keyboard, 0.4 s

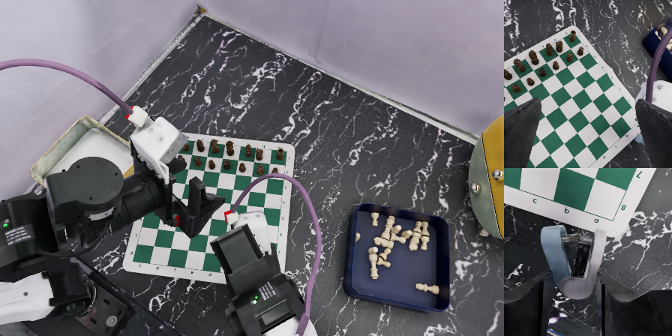R 0 687 58, -7 95 31, 98 0 21, 38. L -89 526 208, 69 40 61, 71 -18 -69, 93. Camera 768, -1 92 40, 100 1 0

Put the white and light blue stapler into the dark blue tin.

R> d3 f2 s1 l1 x38
